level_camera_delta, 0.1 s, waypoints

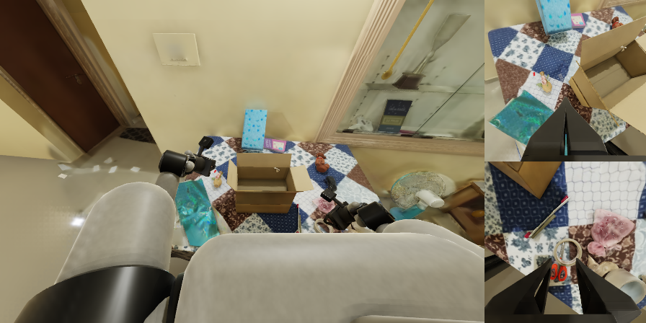R 371 632 273, -18 95 25, 82 1 57, 40. L -124 480 434, 42 73 54, 86 -12 -50, 0. Base. Camera 746, 0 72 70, 100 0 0

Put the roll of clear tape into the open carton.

R483513468496490497499 L500500500500501499500 B501499500
